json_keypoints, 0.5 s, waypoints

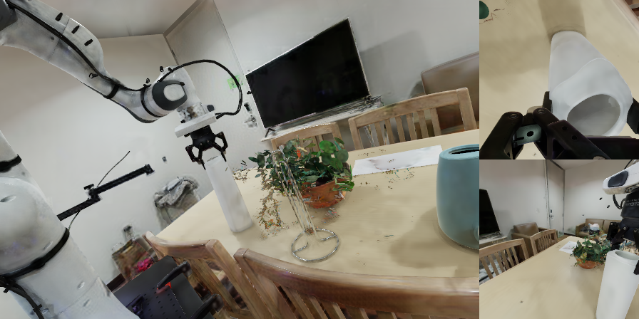R 475 204 259, 1 5 -100, -85 53 2, 68. Camera 161 -553 418, 47 86 -21, 76 -51 -40
{"arm": {"points": [473.6, 197.6, 379.0, 512.1, 180.4, 258.4, 437.4, 226.6, 260.0]}}

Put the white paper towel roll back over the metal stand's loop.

{"arm": {"points": [476.9, 124.9, 573.2, 501.7, 118.9, 453.6, 461.1, 144.6, 453.5]}}
